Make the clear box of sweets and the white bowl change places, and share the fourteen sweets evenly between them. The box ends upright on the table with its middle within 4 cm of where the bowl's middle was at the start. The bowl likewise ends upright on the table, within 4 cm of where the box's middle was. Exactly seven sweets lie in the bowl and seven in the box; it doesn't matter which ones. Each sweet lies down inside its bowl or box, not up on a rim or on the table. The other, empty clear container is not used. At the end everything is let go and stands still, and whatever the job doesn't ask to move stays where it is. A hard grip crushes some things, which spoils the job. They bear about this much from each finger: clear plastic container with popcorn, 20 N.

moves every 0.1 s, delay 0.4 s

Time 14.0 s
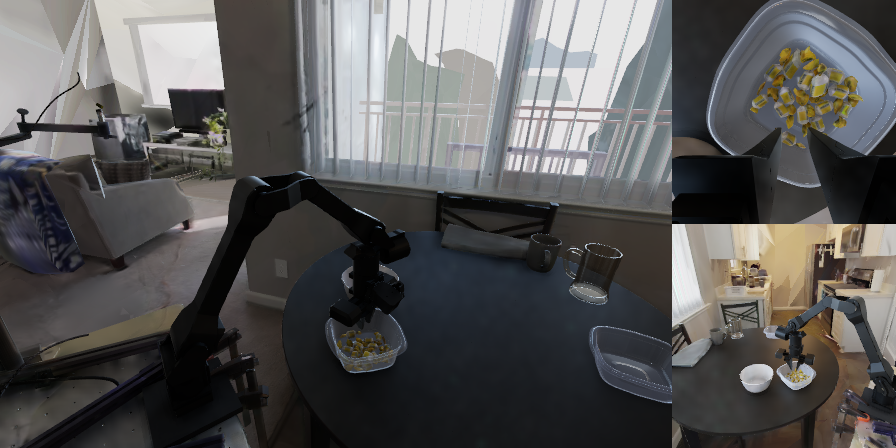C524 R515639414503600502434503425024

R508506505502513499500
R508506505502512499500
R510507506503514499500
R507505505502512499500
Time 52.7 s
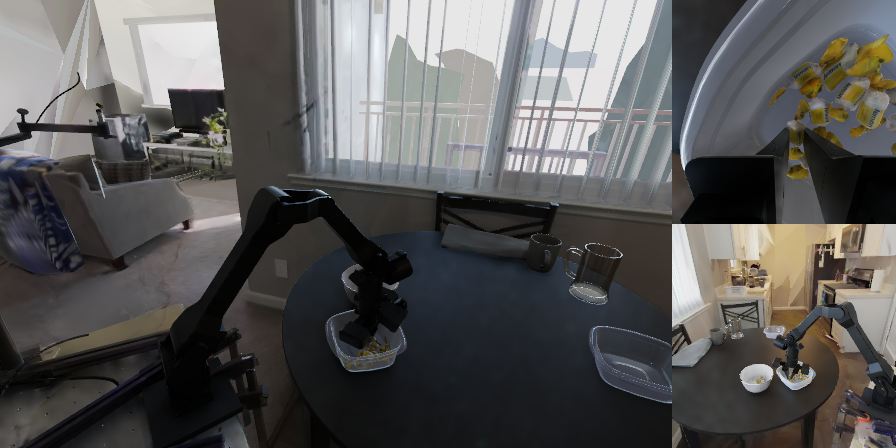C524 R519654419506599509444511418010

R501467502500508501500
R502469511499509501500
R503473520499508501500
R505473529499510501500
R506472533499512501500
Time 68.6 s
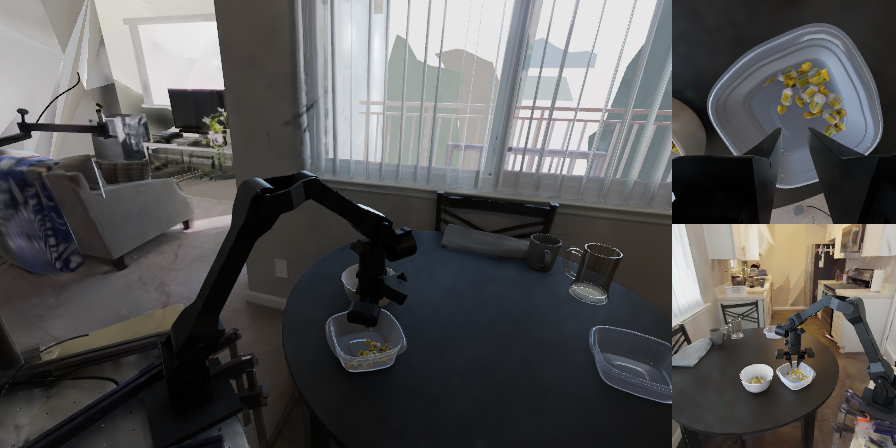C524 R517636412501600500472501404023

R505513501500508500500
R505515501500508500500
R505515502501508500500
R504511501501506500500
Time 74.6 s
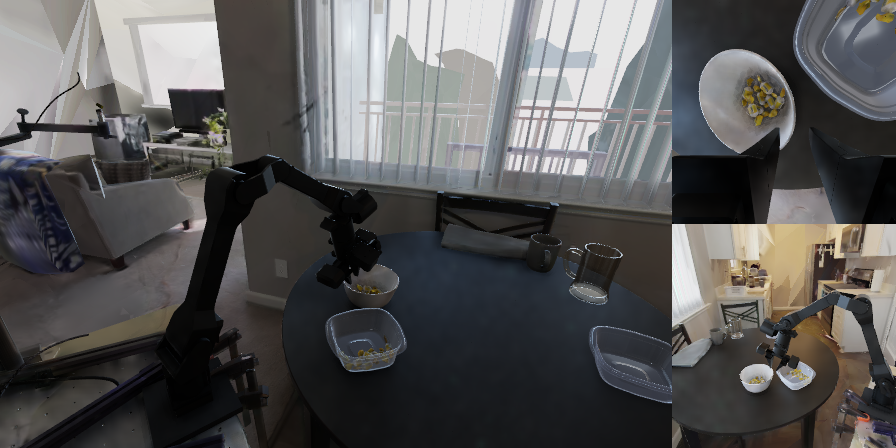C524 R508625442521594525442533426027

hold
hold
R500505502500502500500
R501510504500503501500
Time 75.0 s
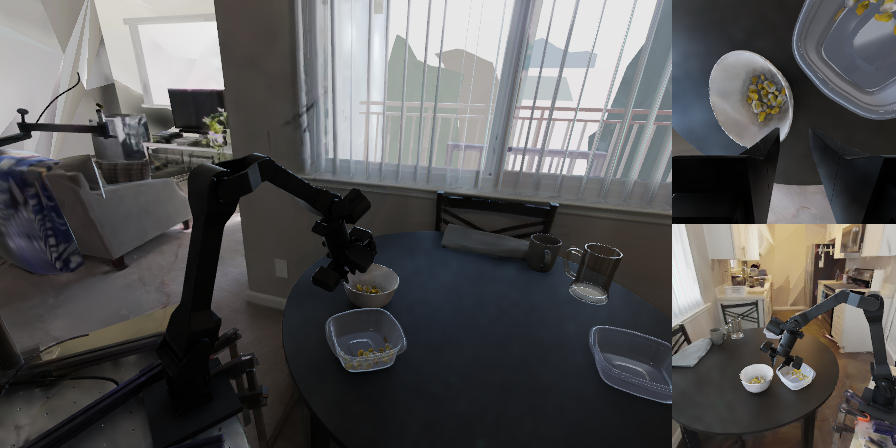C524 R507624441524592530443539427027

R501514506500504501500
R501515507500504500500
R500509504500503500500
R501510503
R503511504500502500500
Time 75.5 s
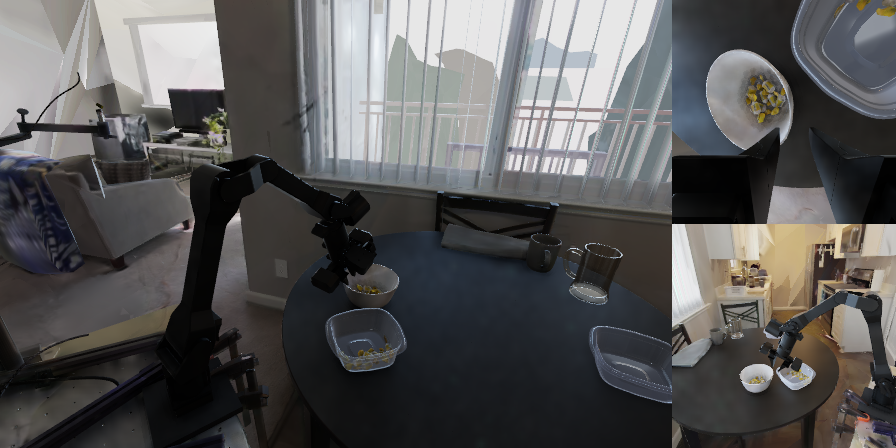C524 R507626442525592529441538429027

R503514505
R503515505500502500500
R503515505500503500500
R502515505
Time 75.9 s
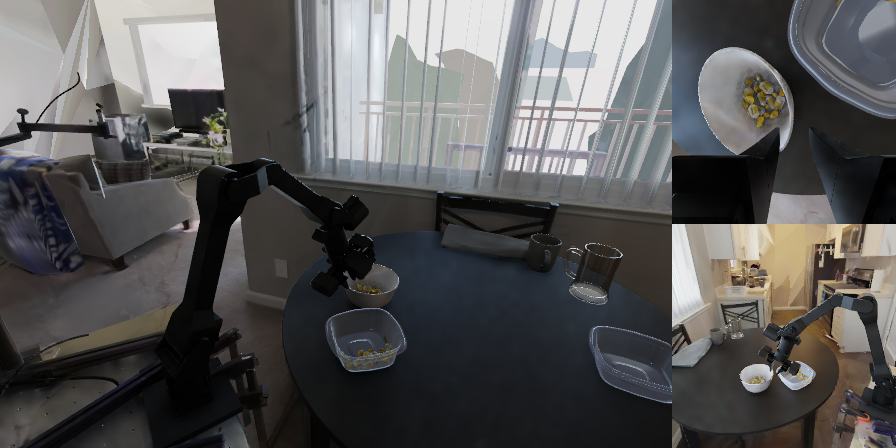C524 R507630443526592528439538431027

R502512504
R503512504
R504513504
R505514505
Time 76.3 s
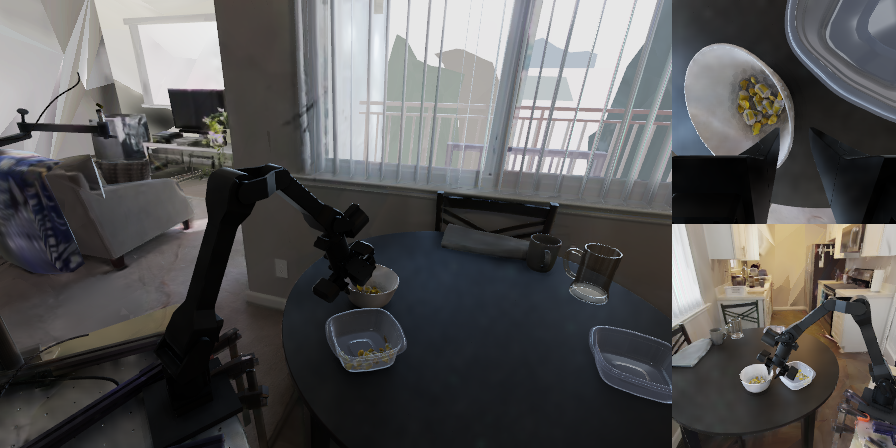C524 R508636445527592527437538433027

R504514505
R502509502
R501503500500501500472
R501500500500501500472
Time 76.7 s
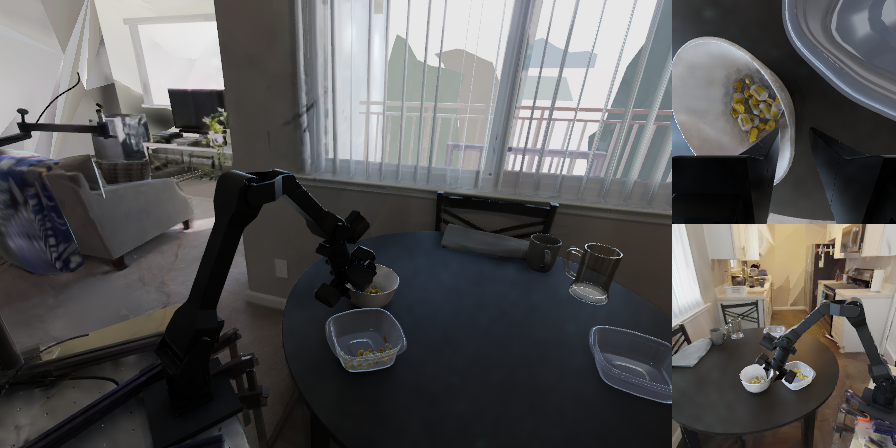C524 R509640447527592527436538433027

R500501500500501500486
R500500500500500500494
R501500499500500500494
R500500501501500500494
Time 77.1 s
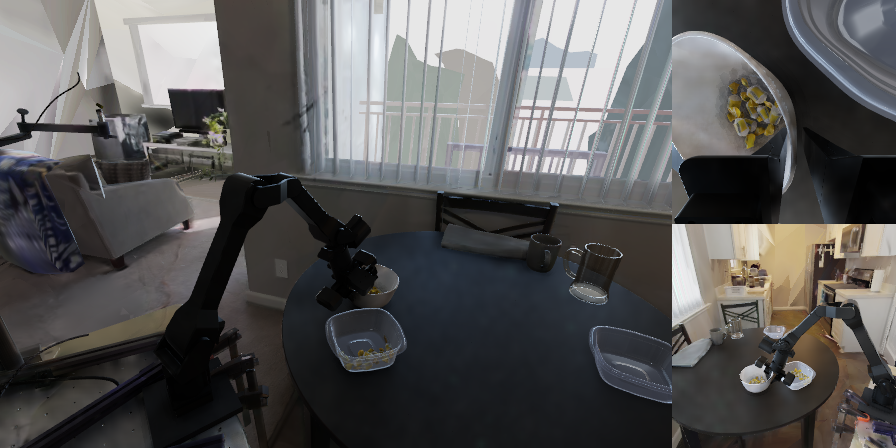C524 R510644448527592527436538433010

R500494500
R500489499
R504479497
R508472496
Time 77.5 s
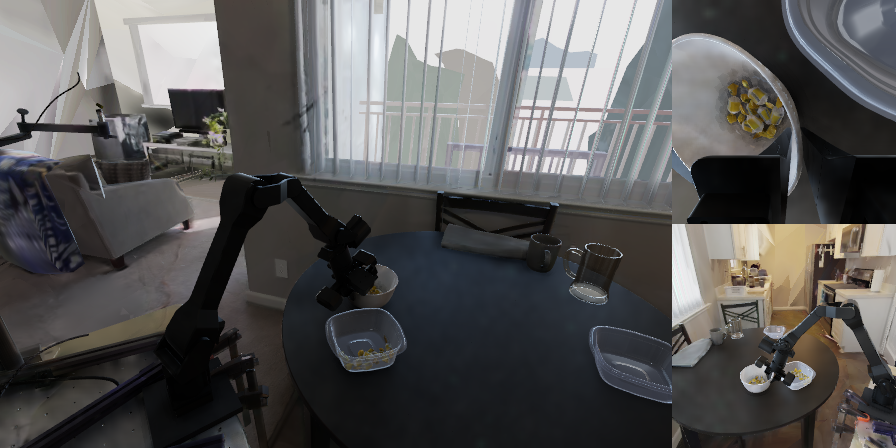C524 R510644448527592527436538433006

R510471495
R510475495
R506486497
R502494500
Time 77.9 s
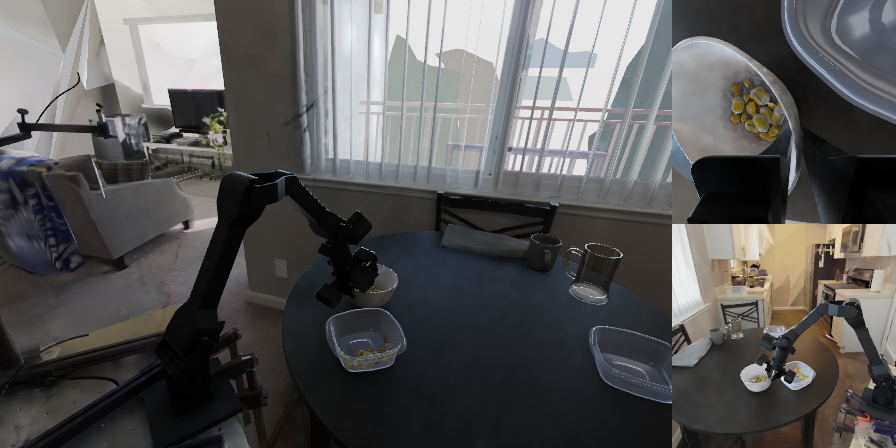C524 R511640446526593526435537433006

R501498502
R501498501
R501497502
R501498501
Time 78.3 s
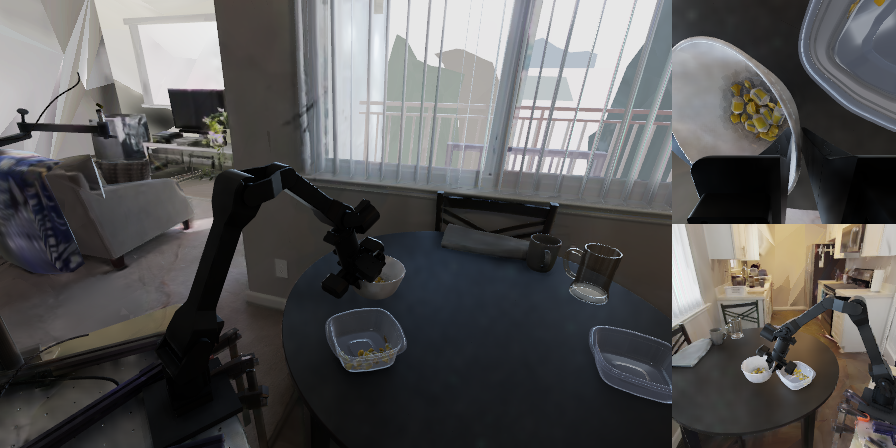C524 R514632444526593526435537434006

R501497501
R500498501
hold
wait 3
R506500498499499500494
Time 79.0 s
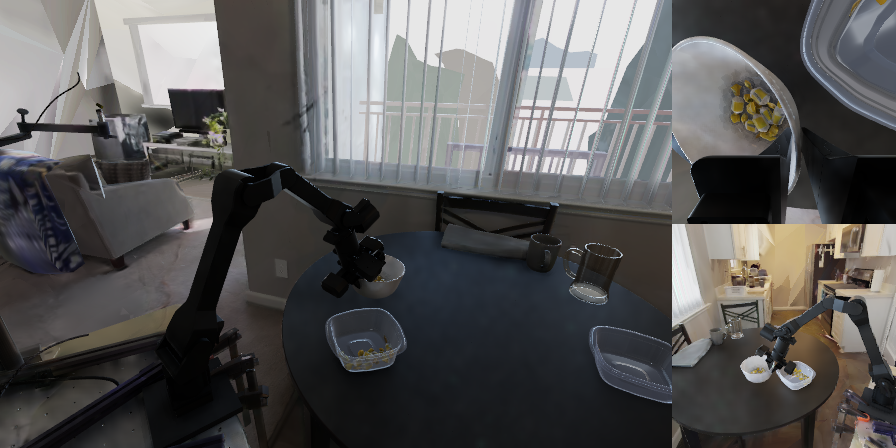C524 R514632445527593527435538434006

R520503492498497500494
R539504483498494500494
R554506472499492500494
R561508463499490500494
R561509457500490499494
R553510456500491499494
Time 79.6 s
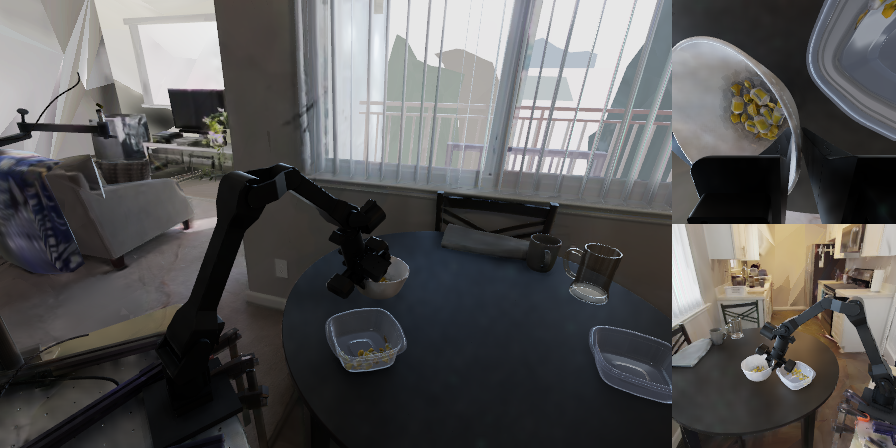C524 R519632443526593526437537431006

R540508461500493499494
R524505474501495499494
R509503490
hold
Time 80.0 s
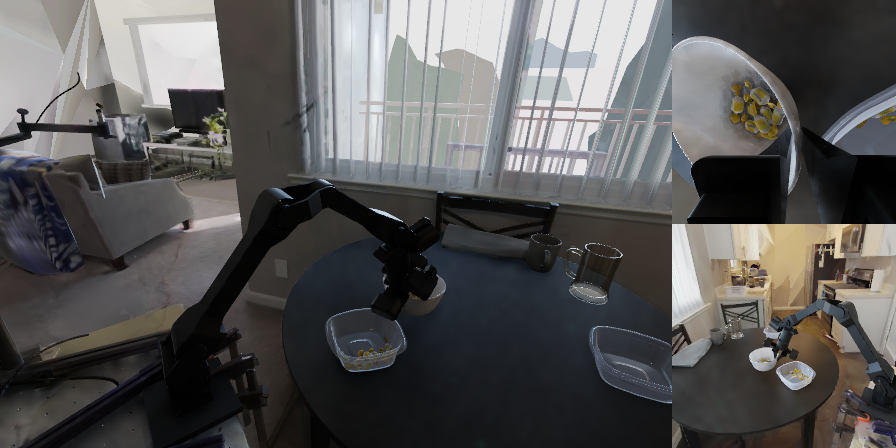C524 R543636428523593529447537424006

hold
hold
hold
hold
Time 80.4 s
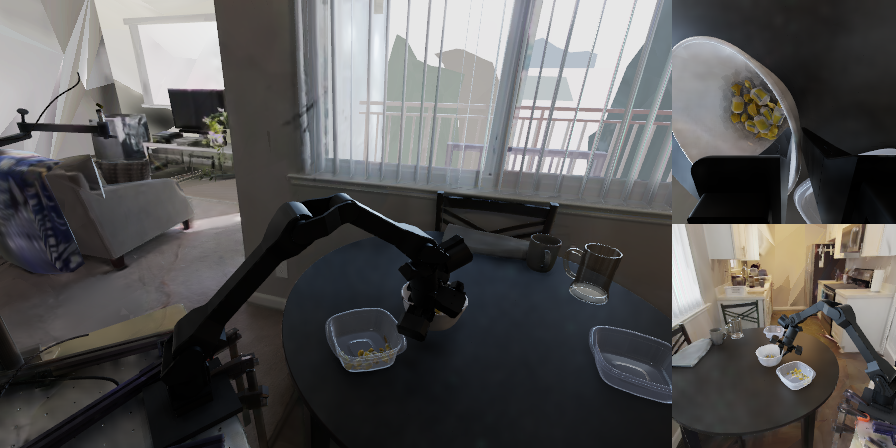C524 R552638418522593531451538421006

R501507500
R501511500
R500515500
R499513500
R500511500
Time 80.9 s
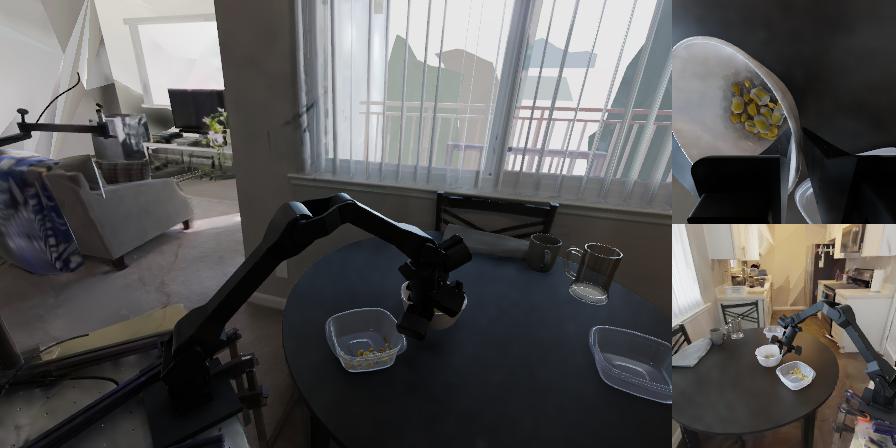C524 R551638419521592532452538421006

R500506500500500500524
R499502500499500501524
R498502500499500501520
R499502500
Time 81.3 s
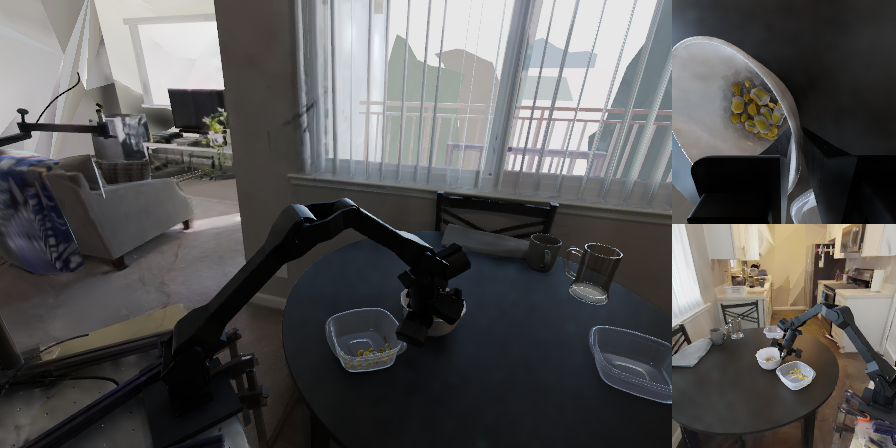C524 R552643419521592532452538421006

R498504499
R498503499
R499502499
R499502499
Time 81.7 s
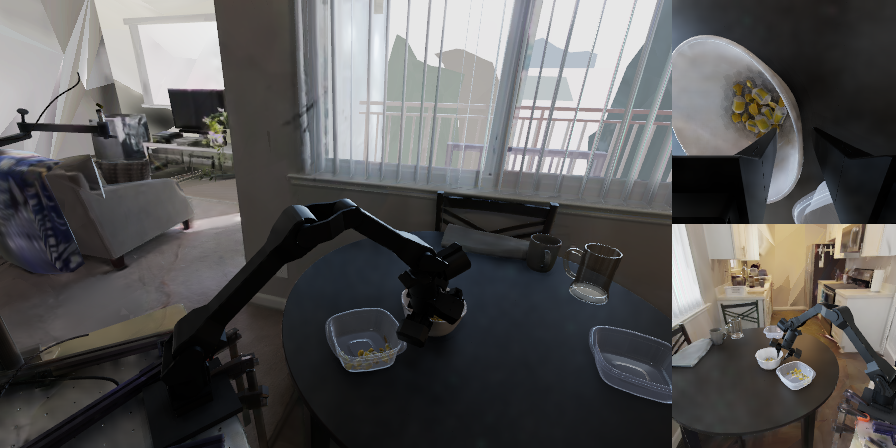C524 R552643419522592532452539421032

R497488495
R494475491
R493468489
R493467489
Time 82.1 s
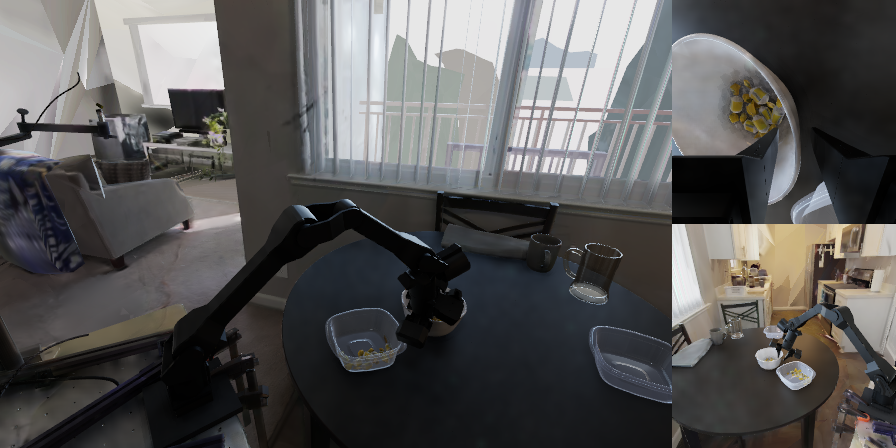C524 R552644419522592532452538421030

R494481494
R498494498
hold
hold
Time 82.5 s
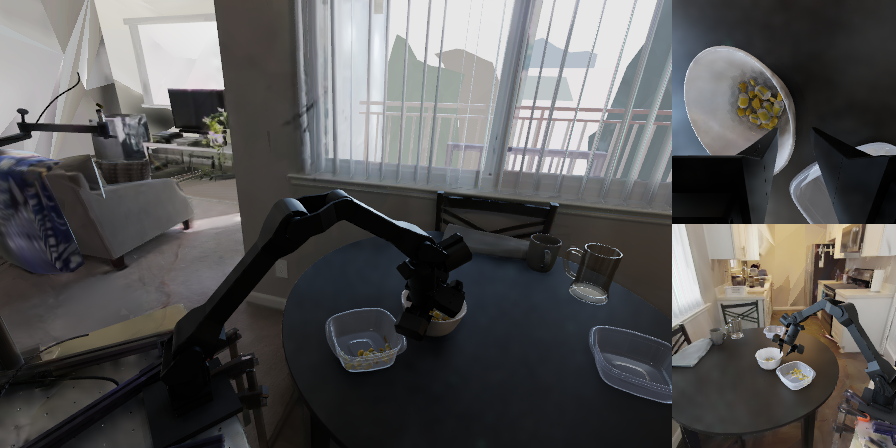C524 R550634416522592531451538422030

hold
hold
R498499501
R493500503499503501500
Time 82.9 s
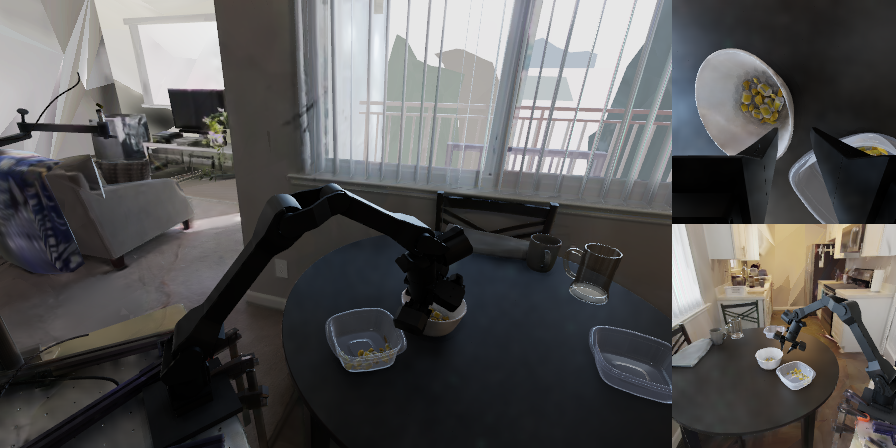C524 R549631414522592531451538422030

R485498505499506501500
R478496507499509500500
R472496507499510500500
R466496506498512500500
R460497504499514500500
R456497503500516499500
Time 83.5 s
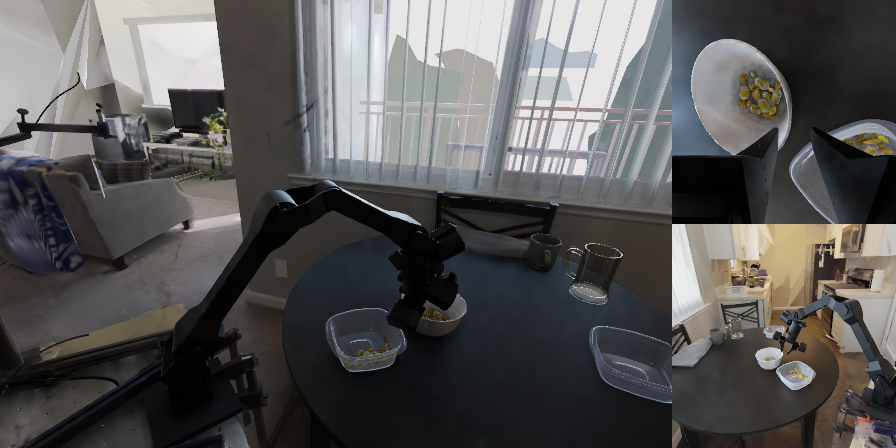C524 R546631416522593530448537423030

R454499498500517498500
R453501495501518497500
R453503492502518496500
R454505489503517496500
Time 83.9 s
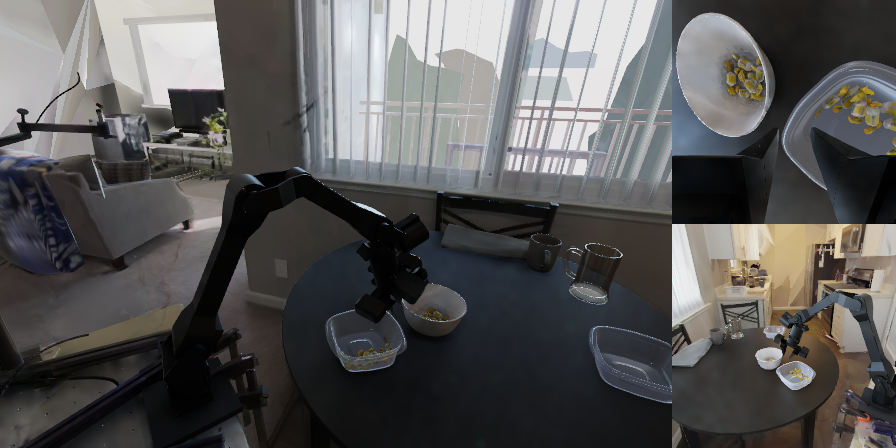C524 R532629418526594524437535431030

R457505485503516496500
R460507484504515496500
R465508483504514496500
R472507484505512496500
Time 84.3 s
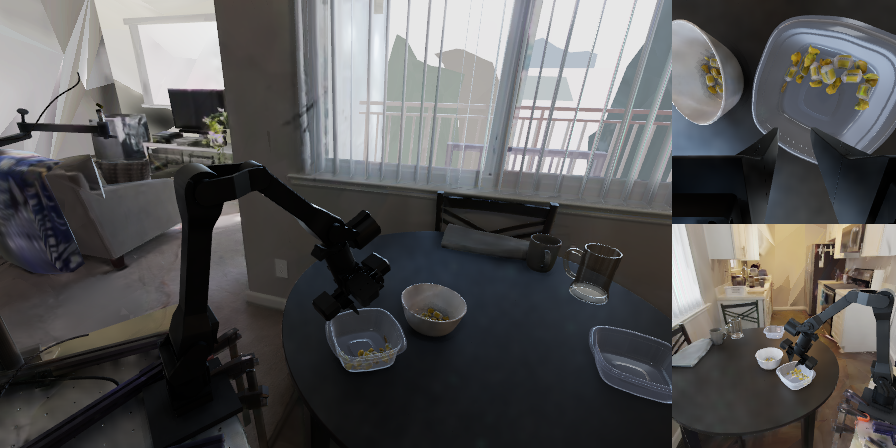C524 R511629416536592516422540451030

R478506486504510496500
R484505489503507497500
R491503494502504498500
R497501497
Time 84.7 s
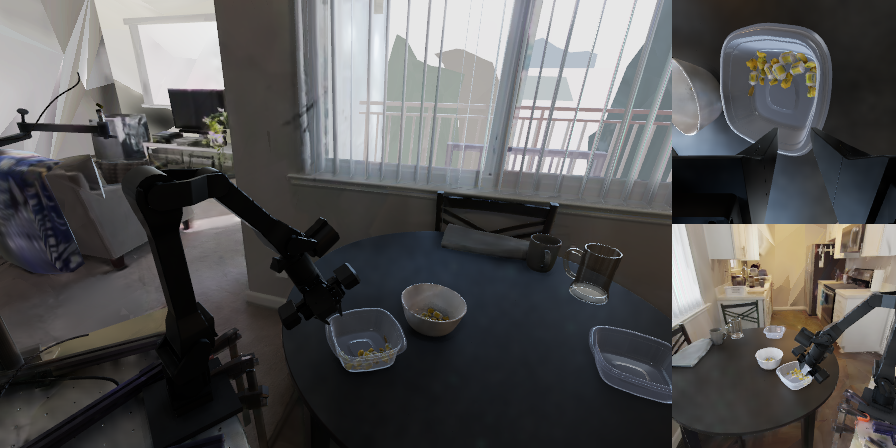C524 R496632410544589512416546470030

hold
hold
hold
hold
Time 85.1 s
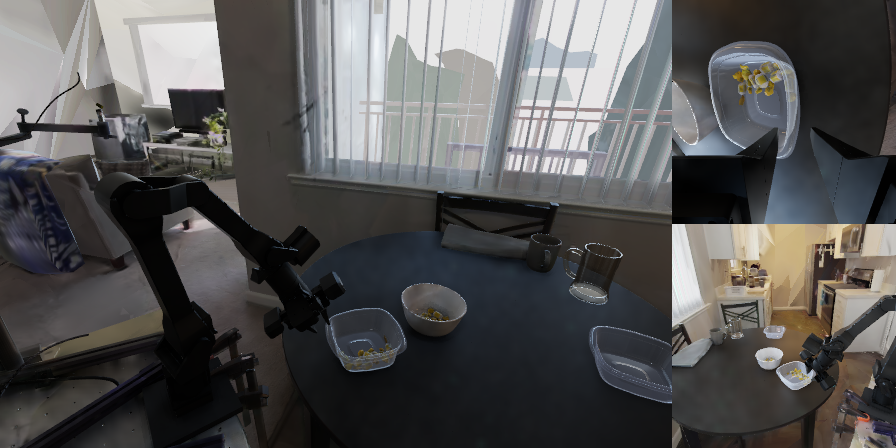C524 R490634406549587512416550479030

R502505500
R505510501
R506514501
R505510501
R505510501
R506511502
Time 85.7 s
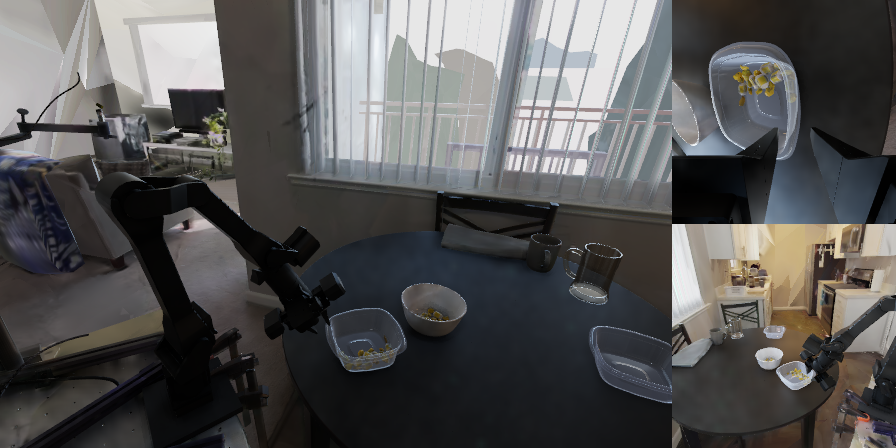C524 R490634406549586512416550479030

R507513502
R507513502
R507514502
R505510501
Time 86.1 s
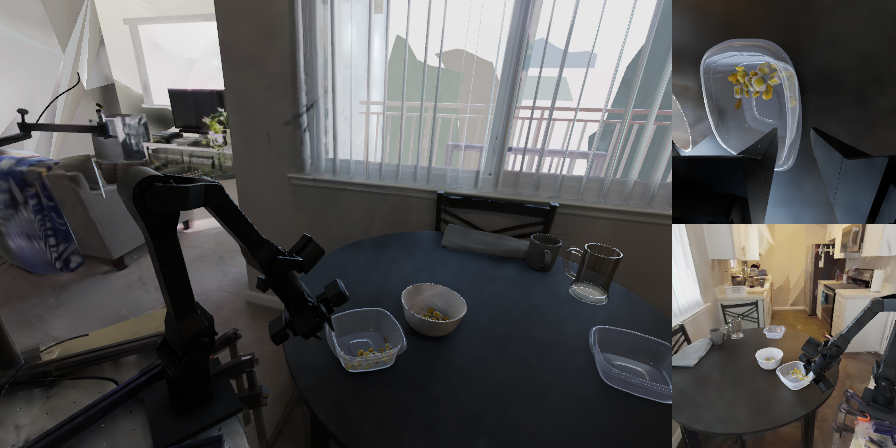C524 R493639407549586512416550479030

R505508502
R506511502
R508513503
R505509502
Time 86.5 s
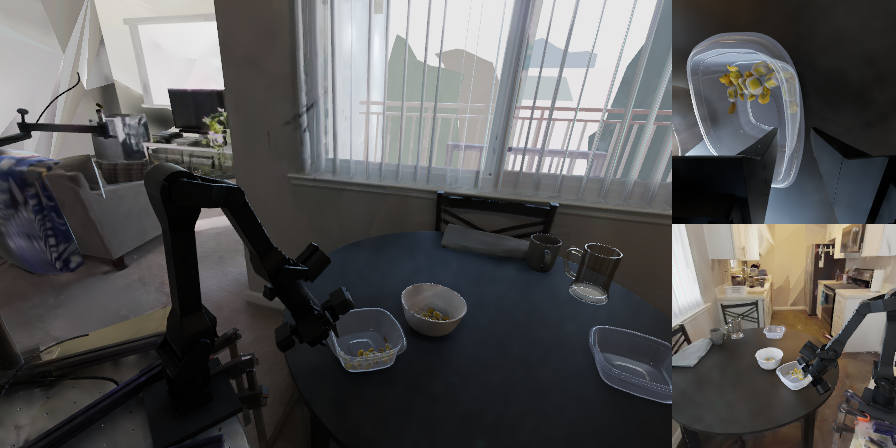C524 R496644407549586512416550479030

R502503501500500500479
R500500501500500500479
R501500501500500500491
hold
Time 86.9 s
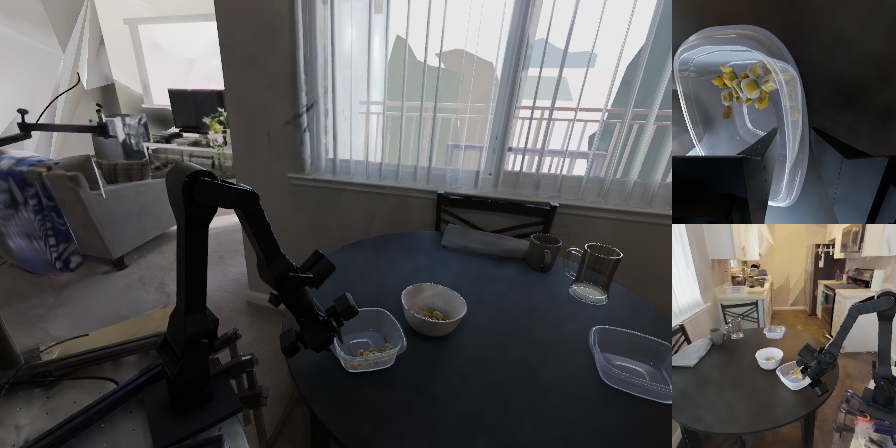C524 R498649408549586512416550479030

hold
hold
R500494501
R500487501
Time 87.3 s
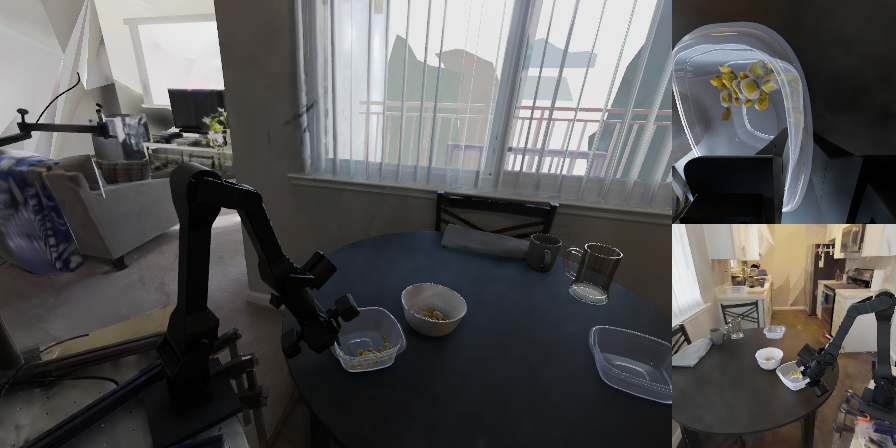C524 R499649408549586512416550479011

R501478505
R503472510
R504465516
R505461521
R505461522
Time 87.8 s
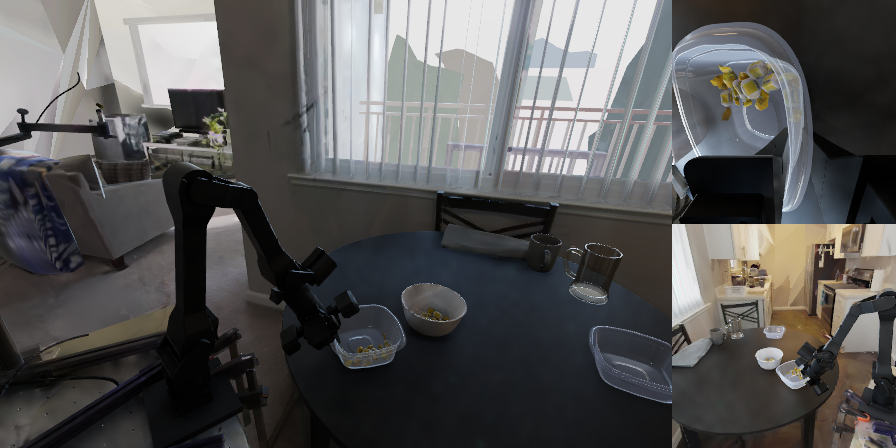C524 R498647408549587511416550479011

R505464520
R504471516
R504476513501500499500
R502488506
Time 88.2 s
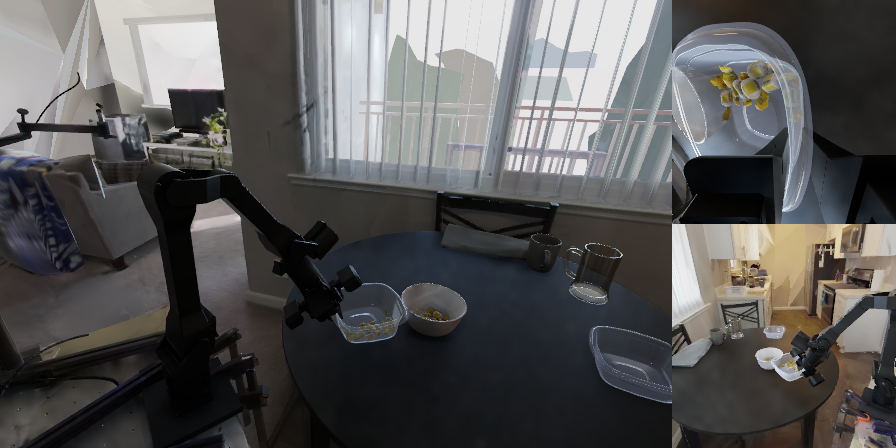C524 R500632415549587511416550478011

R501495502
hold
hold
hold
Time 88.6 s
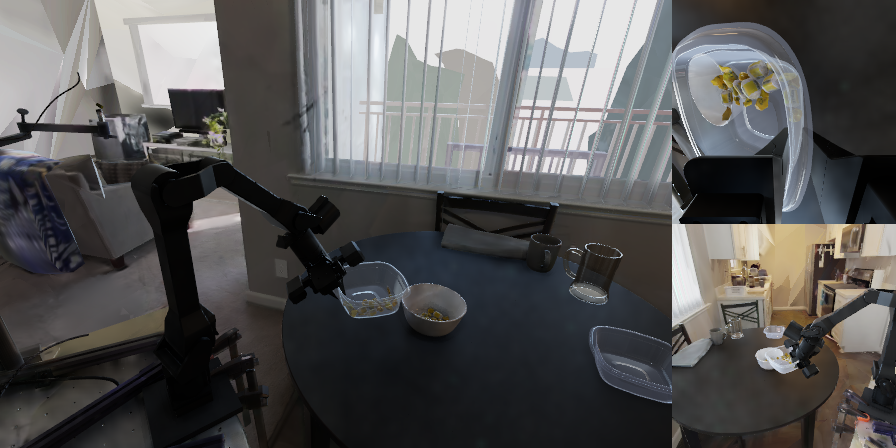C524 R501623421549587512416550478011

hold
R503501507500498500500
R508506525500492500500
R514514546500485500500
R515522560500480500500
R513527563500480500500
R509527555501482499500
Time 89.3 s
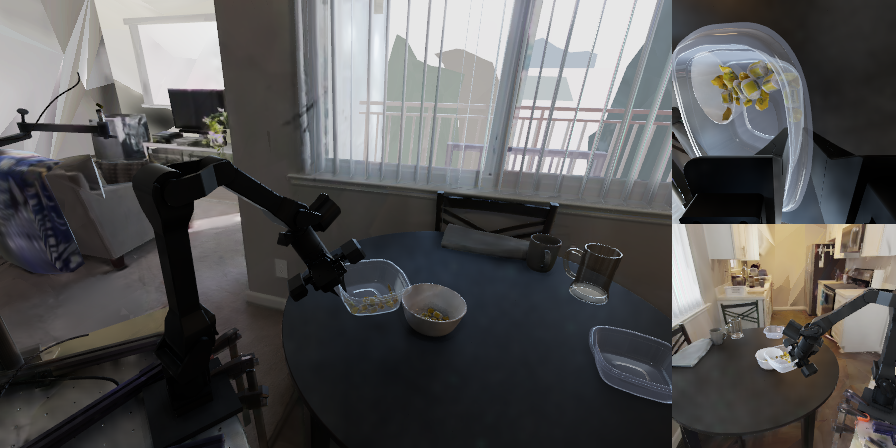C524 R502622423549586513417550477011

R505520536500488499500
R502510515500495500500
R501502503
hold
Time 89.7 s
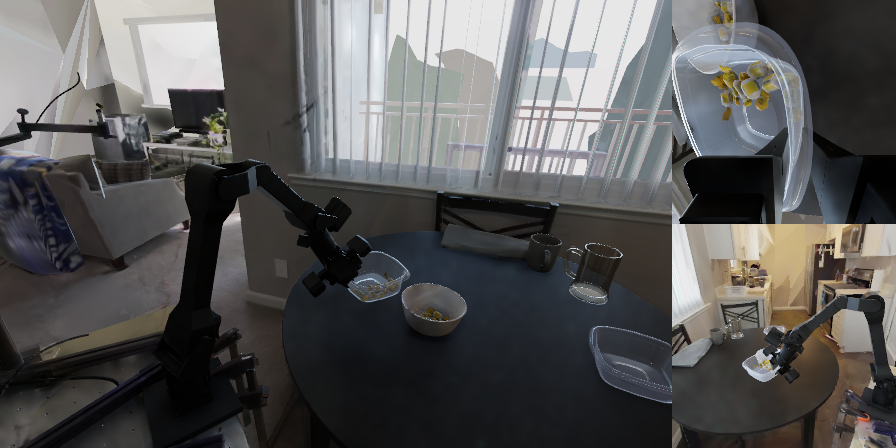C524 R508631445544586525425550457011

hold
hold
hold
hold
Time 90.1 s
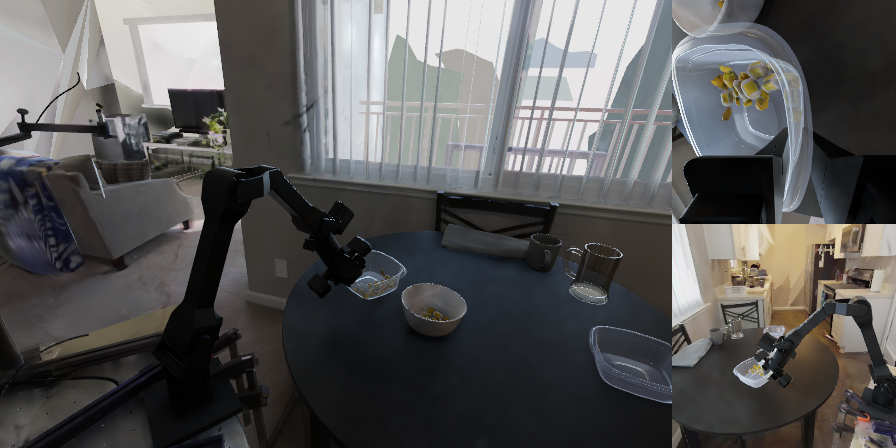C524 R509635452542586528429551451011

hold
R500506500
R500512500
R500515500
R500511500
R499512500
R500513500
R500516500
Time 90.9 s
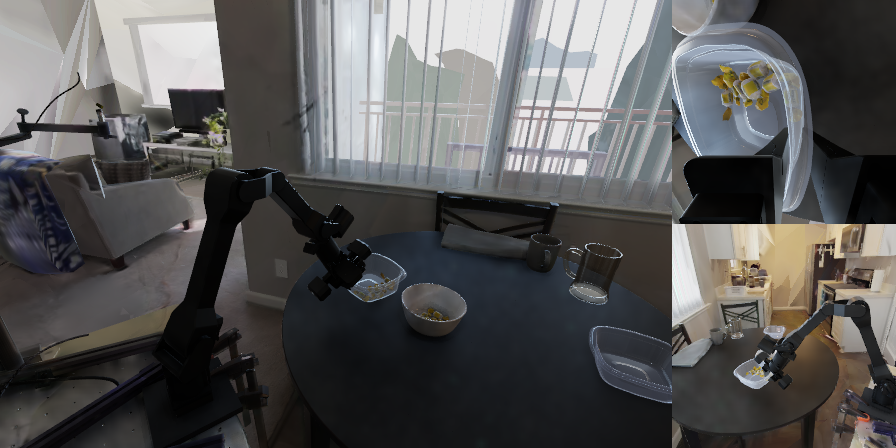C524 R509637452542586528429551451011

R500513500
R500512499
R499512499
R500510500
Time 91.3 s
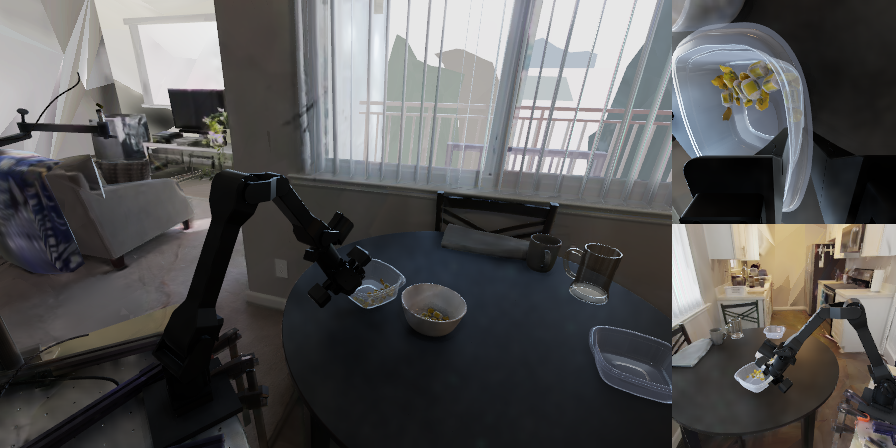C524 R509643452542586528429550451011

R501508500
R500504500500500500519
R500501500500500500519
R500502499500500500512
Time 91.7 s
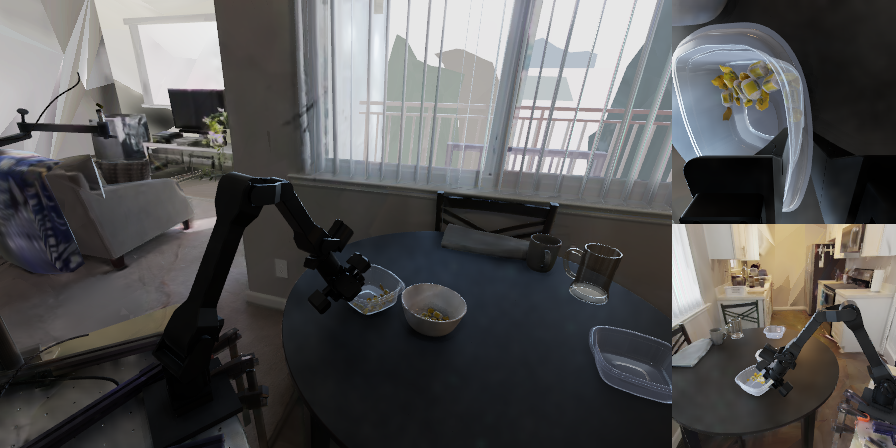C524 R508648451542586528429550451011

R500500501
R499501499
hold
hold
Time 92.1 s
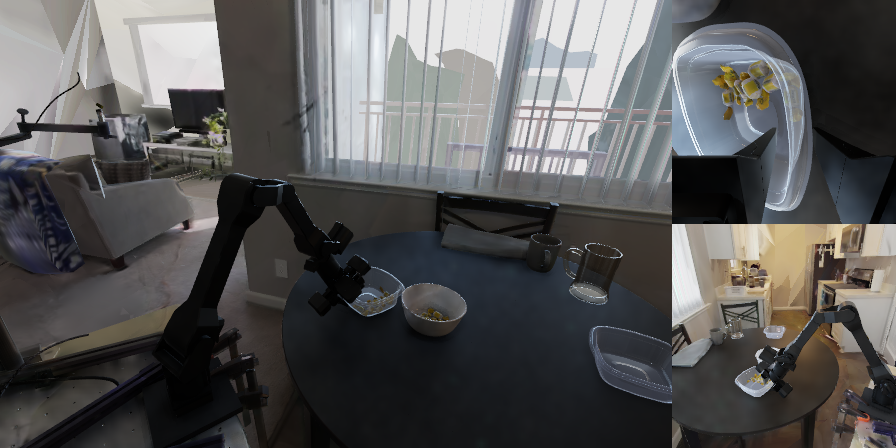C524 R509649452542586528429551452032

R496491498
R492484495
R489472492
R486467489
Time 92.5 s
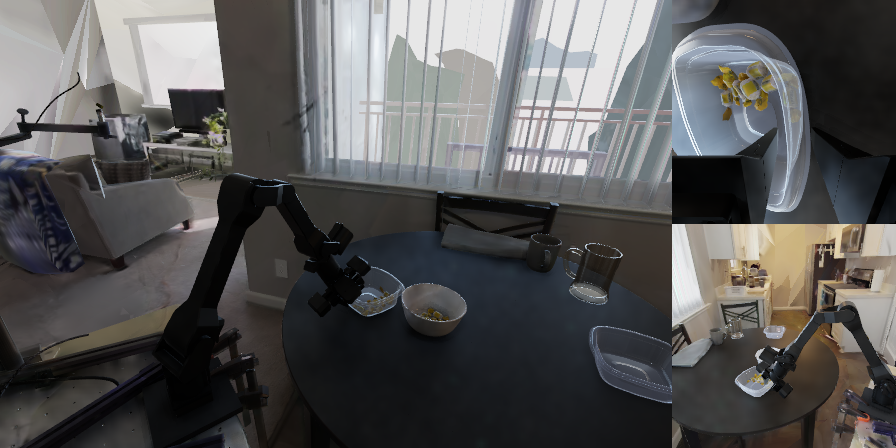C524 R508649451542586528429551452030

R489461492500500500518
R493459496500500500518
R497465499500500500521
R499473499500500500508
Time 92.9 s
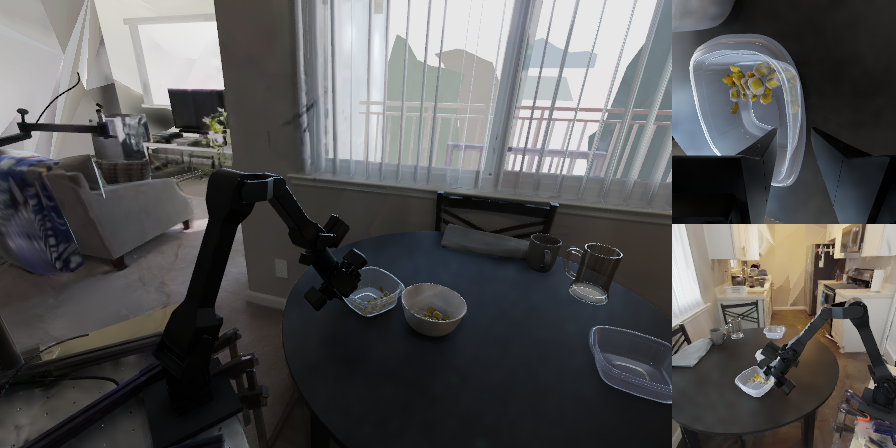C524 R506643450542586528429551452030

R500486499499500500507
R500495499
hold
hold
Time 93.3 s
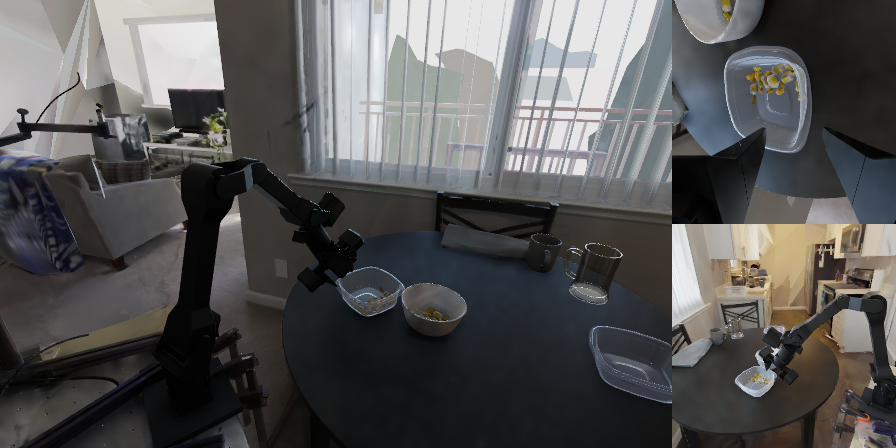C524 R503627448542586528428550452057

hold
hold
hold
hold
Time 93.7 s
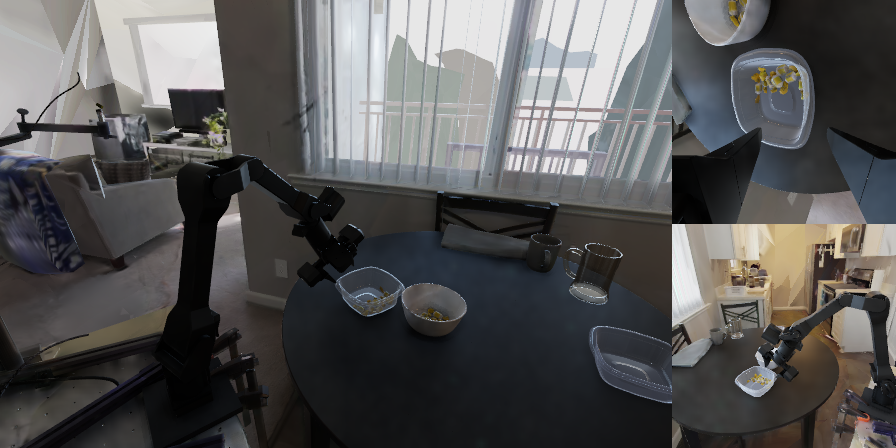C524 R503624448542586528428550452061

hold
hold
hold
hold
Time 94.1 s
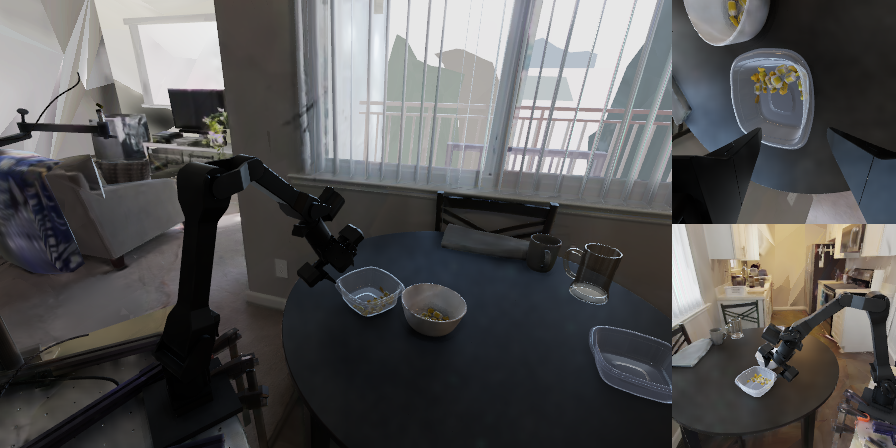C524 R503624447542587528428550451061

hold
hold
hold
hold
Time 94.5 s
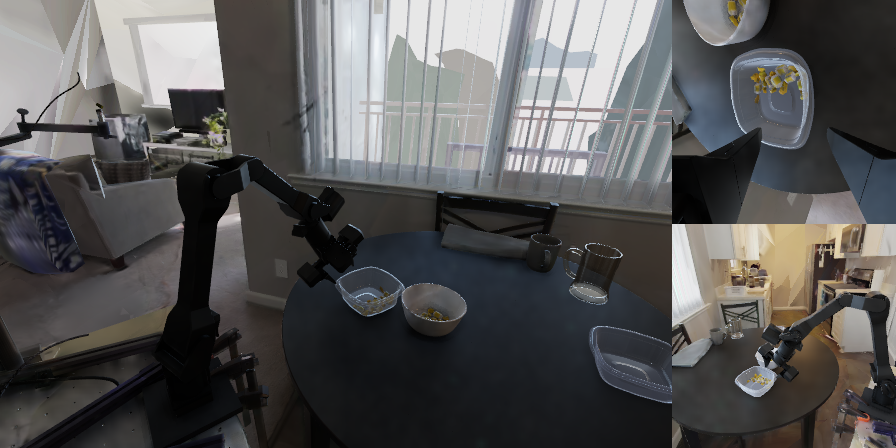C524 R503625448542587528428550451061

hold
hold
hold
hold
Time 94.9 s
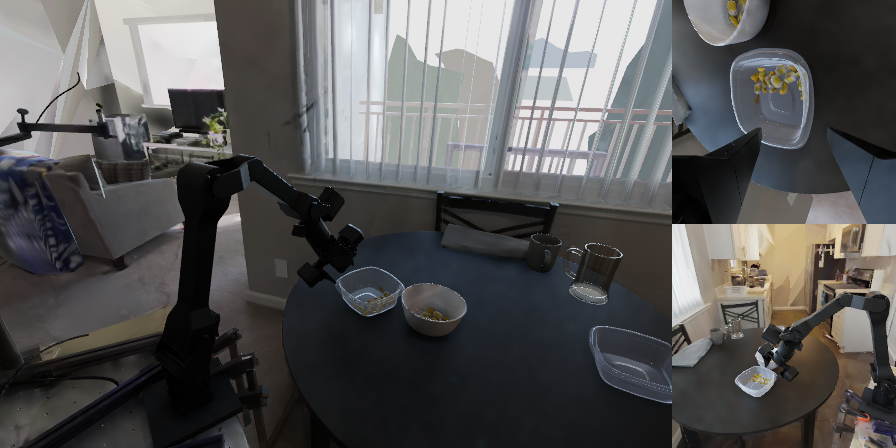C524 R503624448542586528428550451061

done
